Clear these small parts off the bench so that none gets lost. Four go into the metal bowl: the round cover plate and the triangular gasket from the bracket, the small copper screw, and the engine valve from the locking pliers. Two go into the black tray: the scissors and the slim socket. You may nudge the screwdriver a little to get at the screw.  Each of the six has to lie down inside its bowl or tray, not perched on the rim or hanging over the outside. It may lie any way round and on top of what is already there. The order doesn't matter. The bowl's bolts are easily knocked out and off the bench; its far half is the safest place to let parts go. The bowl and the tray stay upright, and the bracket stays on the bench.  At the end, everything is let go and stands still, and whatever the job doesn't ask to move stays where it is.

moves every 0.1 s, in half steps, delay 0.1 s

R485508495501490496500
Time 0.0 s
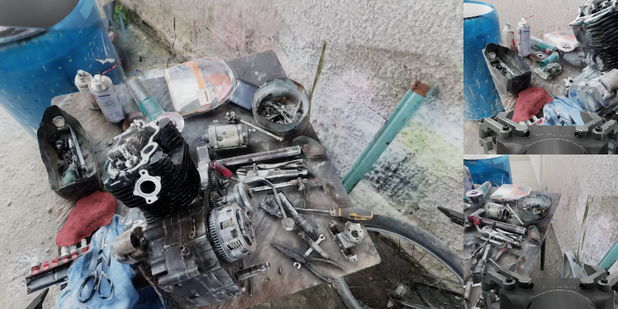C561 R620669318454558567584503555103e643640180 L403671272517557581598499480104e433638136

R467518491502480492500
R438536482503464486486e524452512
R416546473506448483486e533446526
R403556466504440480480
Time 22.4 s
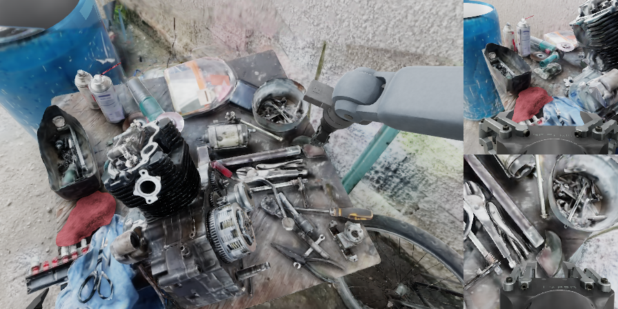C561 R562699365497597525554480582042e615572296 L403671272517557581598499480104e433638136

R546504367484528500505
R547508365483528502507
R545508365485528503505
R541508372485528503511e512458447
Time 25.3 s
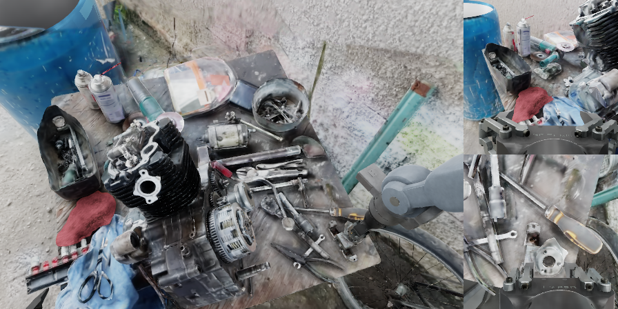C561 R583717308499600501587500550045e613559286 L403671272517557581598499480104e433638136

R500500500500500500485
R500498500
R500494500
R500472500
R500452500e482458463
R498452500e475456464
R502460498
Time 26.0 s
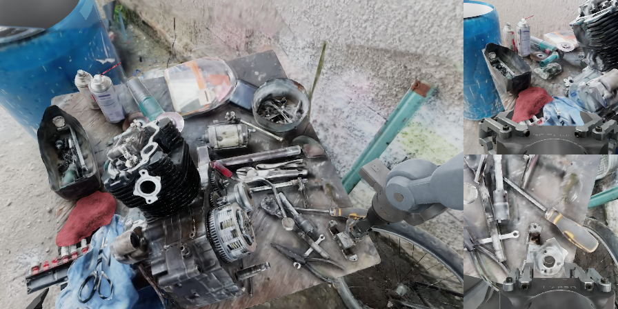C561 R582711308499600501587500550045e612555283 L403671272517557581598499480104e433638136

R501478496
R500492498
R501500496
hold
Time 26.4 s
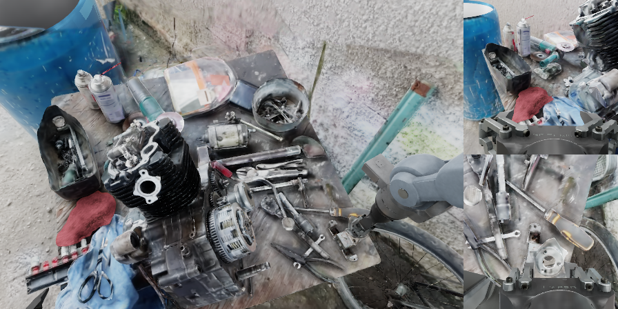C561 R582707308499600501587500550045e610551279 L403671272517557581598499480104e433638136

hold
R494496517502496500490
R488492536504494499490
R476484581511484498490e463496516
R465480611514478501490e456498523
R461474635518474500490
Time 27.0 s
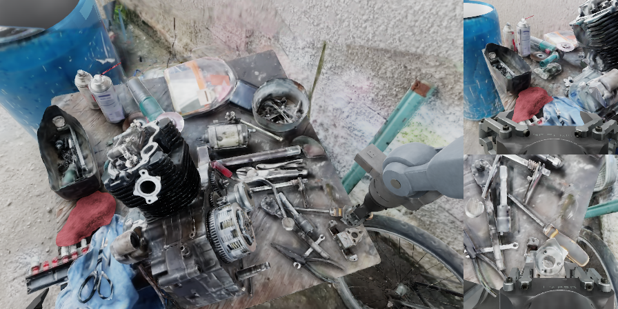C561 R579705318499600505582498557045e606551281 L403671272517557581598499480104e433638136

R460472643520474501490
R455472644520474501490
R456472642520472501490
R456472642518472500490e459518536
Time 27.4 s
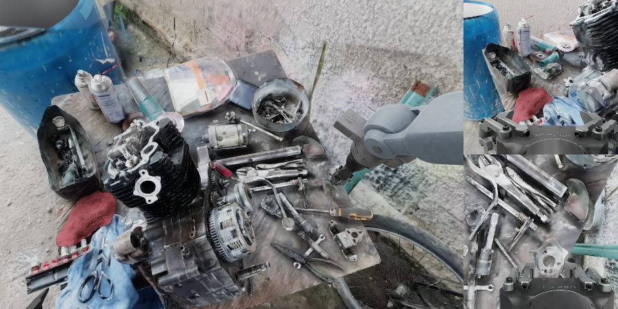C561 R570700345496598518569489571045e600553287 L403671272517557581598499480104e433638136

R457472644518474500490e461522538
R457470646520474501490
R455470644520474502490
R460478632518476502490
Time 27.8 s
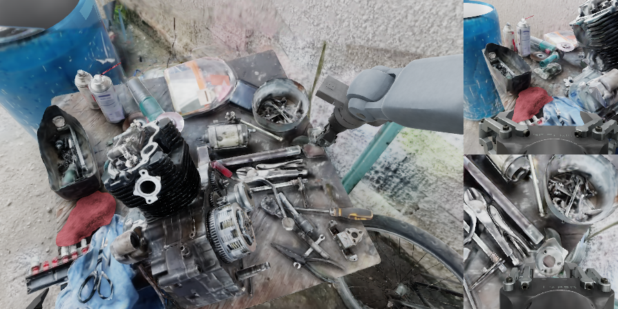C561 R561695373491595529553480582045e593558294 L403671272517557581598499480104e433638136

R464486621516478500490
R470496598515482499490e497548538
R473502582512486501490e507548534
R478514571508490502490
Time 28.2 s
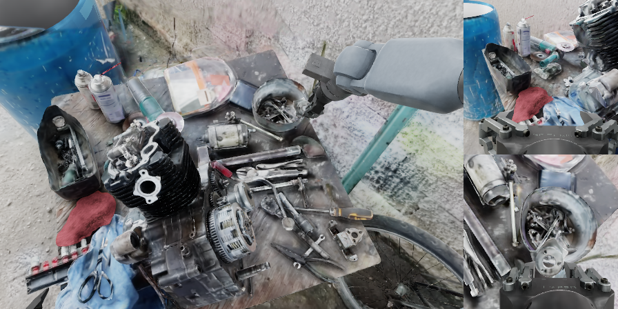C561 R554693394486592537540471587045e589567302 L403671272517557581598499480104e433638136

R478518571508490502490
R477526567508490502490
R480534563508490500490e494564534
R481544555506492499490e496570534
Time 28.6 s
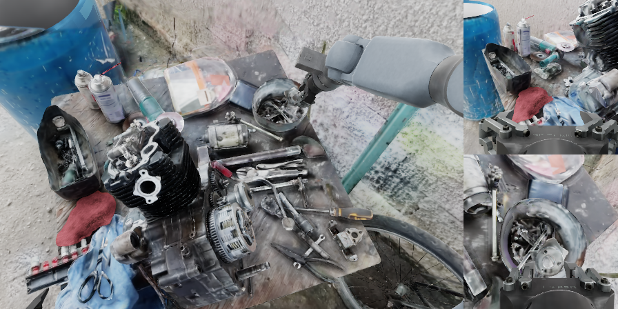C561 R548699409482589541532466588045e586579310 L403671272517557581598499480104e433638136

R480550551504496501490
R484556545504496501490
R482558541504494501490
R493546529
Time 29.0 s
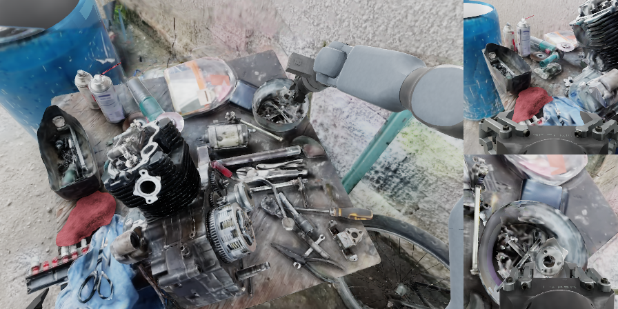C561 R545710417480588542529464589045e584591315 L403671272517557581598499480104e433638136

R495532521e504546511
R495512515504500501514e511526507
R499504506502500502514
R502500502500500500512
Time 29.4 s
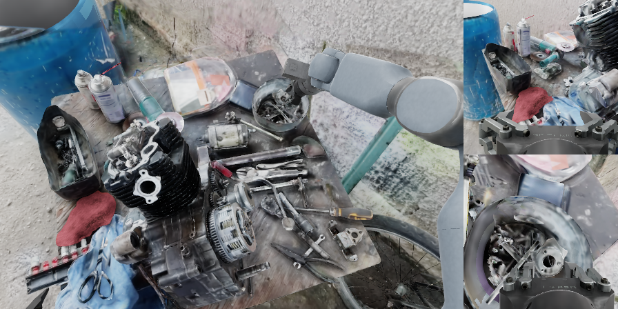C561 R544715420479588543528463589054e583598317 L403671272517557581598499480104e433638136

hold
hold
hold
hold
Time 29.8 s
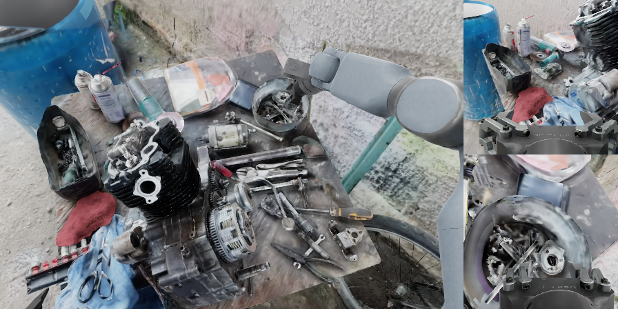C561 R544714420479588543529463589058e583598317 L403671272517557581598499480104e433638136

hold
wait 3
R505478489500502500500
R509458477498504500500
R520430447494512501500
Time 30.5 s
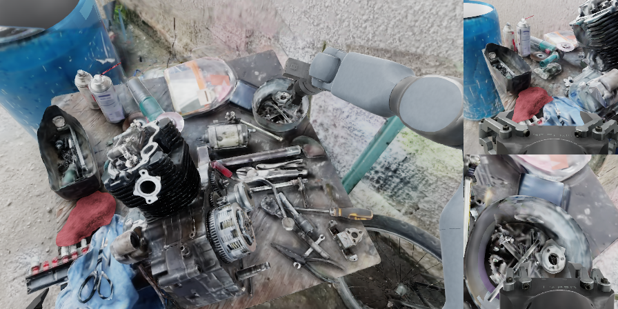C561 R545712419480588543529464588058e585595316 L403671272517557581598499480104e433638136

R533418417489518502500
R538436386485522501500e578408446
R543462366484526500500e578422444
R535492352481528504500
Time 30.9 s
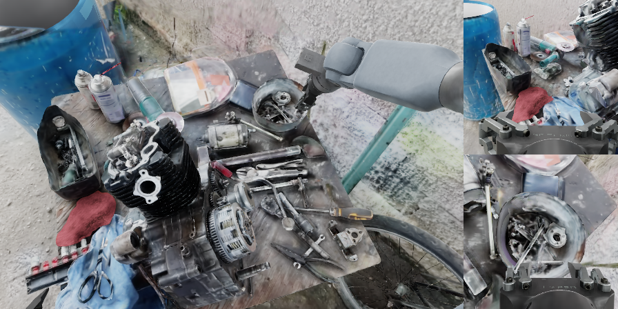C561 R553698402487591539543470585058e596578308 L403671272517557581598499480104e433638136

R539502353481528502500
R544514352481528502500
R541516354481528502500e529452451
R542518352481528502500e517450453
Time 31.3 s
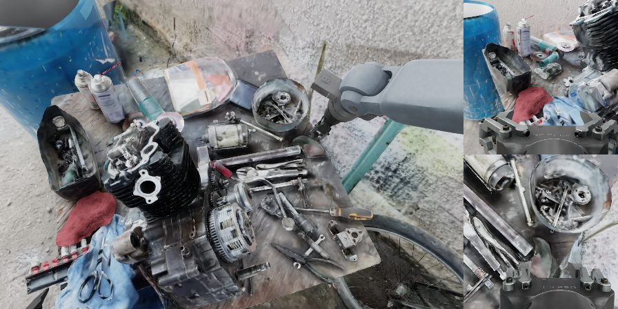C561 R562699374493595530562481576058e609569297 L403671272517557581598499480104e433638136

R545514356482528498500
R545516354482530500496
R545516356481530502500
R544516360481528502495e504460454
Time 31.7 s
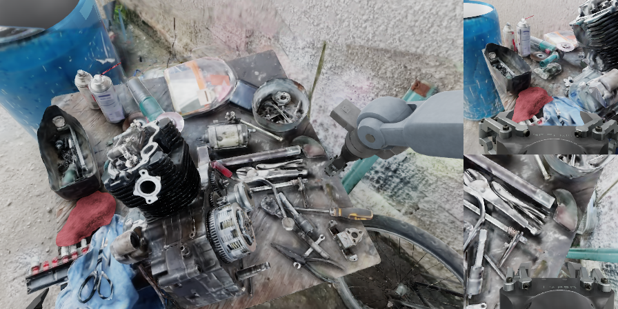C561 R571702346498598518578490562056e614561288 L403671272517557581598499480104e433638136

R541516366484528500500e491456459
R539516382486524499500
R534518395485520501500
R526526412487520501500e496488489
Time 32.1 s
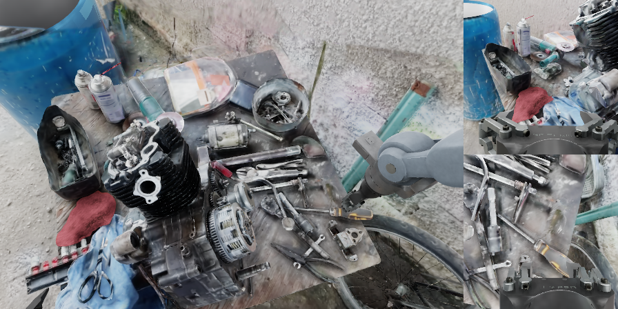C561 R580706319500600506589497546053e615556281 L403671272517557581598499480104e433638136

R524532419490518500500e490494500
R517534444492510498500
R507536471496506501500
R502522490
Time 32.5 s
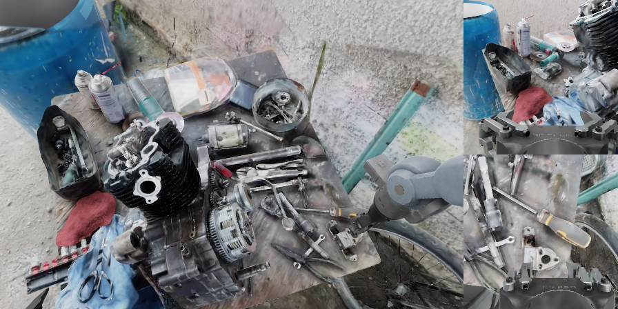C561 R583711309500600502592499538053e615556281 L403671272517557581598499480104e433638136

R501508494e492500506
Re489496502
hold
hold
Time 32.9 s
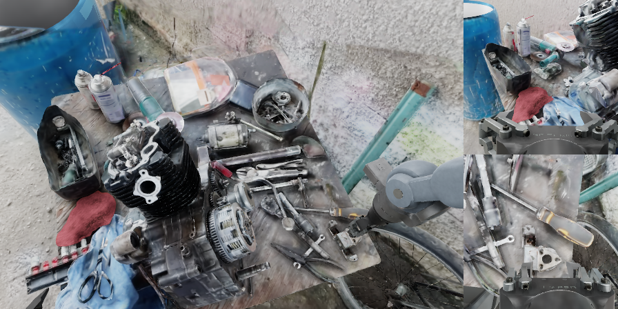C561 R583713308500600502593500538053e615557283 L403671272517557581598499480104e433638136

hold
R500504498
R500506498
R500508500
R502510502500502500500
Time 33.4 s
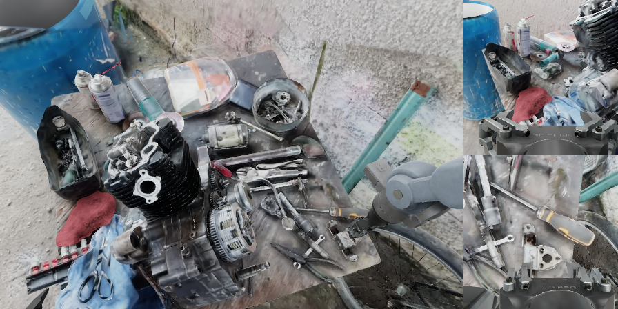C561 R583714308500600501593500537053e614557284 L403671272517557581598499480104e433638136

R501510504
R501508504e487502511
R499508504e487502511
R501508504
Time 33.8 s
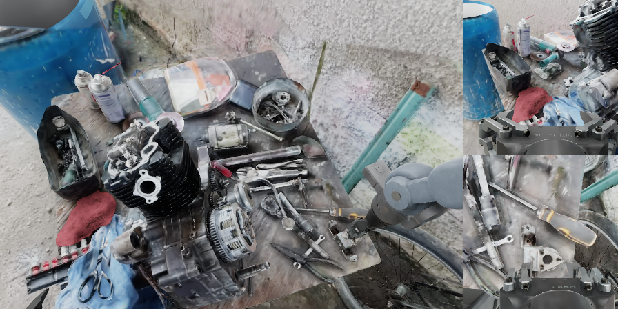C561 R583716308500600501593500537053e614558285 L403671272517557581598499480104e433638136

R501508504500502500500
R501508506
R501510504
R501510504
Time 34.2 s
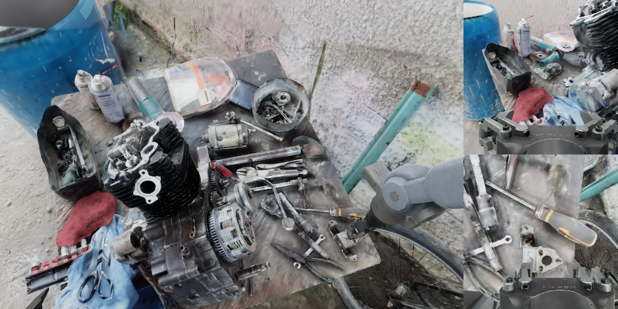C561 R584718308500600501593500536053e613559287 L403671272517557581598499480104e433638136

R501506504
R501504504
R499504504
R500504502
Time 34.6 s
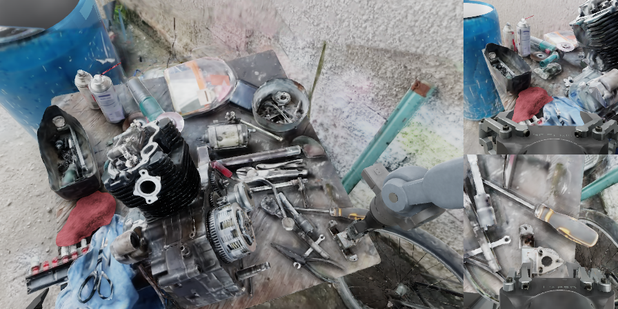C561 R584719308500600501593500536053e613560288 L403671272517557581598499480104e433638136

R502506502
R502506502
R500500500
hold
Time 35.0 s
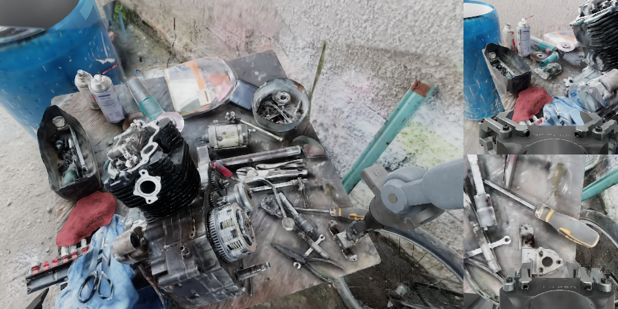C561 R584719308500600501593500536053e613561288 L403671272517557581598499480104e433638136

R500498500
R500496500
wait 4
R502498500
R502498500500500500472
R500498500500500500472
